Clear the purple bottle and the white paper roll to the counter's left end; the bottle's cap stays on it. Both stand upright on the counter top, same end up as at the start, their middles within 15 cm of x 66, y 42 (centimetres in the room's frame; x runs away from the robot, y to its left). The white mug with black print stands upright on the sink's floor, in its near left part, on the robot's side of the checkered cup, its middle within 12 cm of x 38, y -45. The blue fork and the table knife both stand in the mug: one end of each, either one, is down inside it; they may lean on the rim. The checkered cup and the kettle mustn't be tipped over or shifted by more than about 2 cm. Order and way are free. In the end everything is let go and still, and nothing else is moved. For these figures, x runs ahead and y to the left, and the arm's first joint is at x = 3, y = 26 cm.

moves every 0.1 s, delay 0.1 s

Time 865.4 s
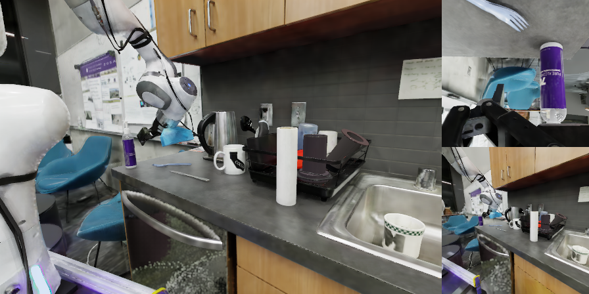C512 R427538468445562557430502429089e411426354

R530475463495517500500
R532475463496518500500
R532474463496518500500
R532474464496518500500e502501437
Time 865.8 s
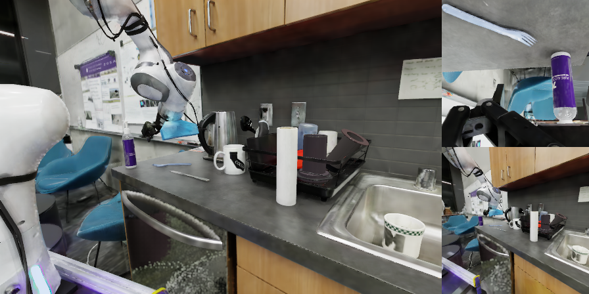C512 R439534460458567562418502442089e416424338

R531474465496518500500e496503442
R532475465495518500500
R533477465495518500500
R533478466494518500500
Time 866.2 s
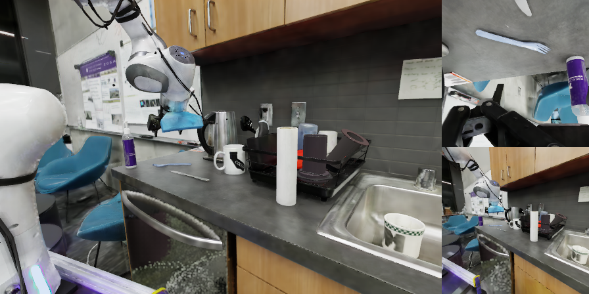C512 R450528451471570565410501457089e416424324

R534478466494518500500
R534478466494518500500
R534479466494518500500
R534480466494518500500
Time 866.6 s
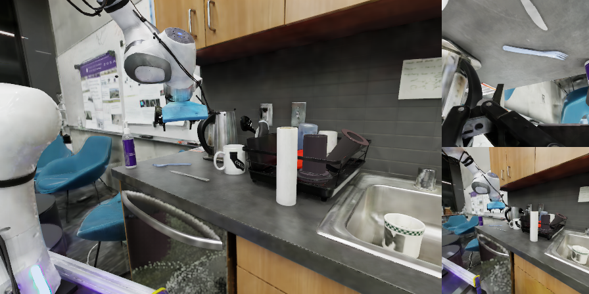C512 R461523442483574565404501473089e412424316

R534480466493518500500
R534481466493518501500
R534482466493518501500
R534483466493518502500
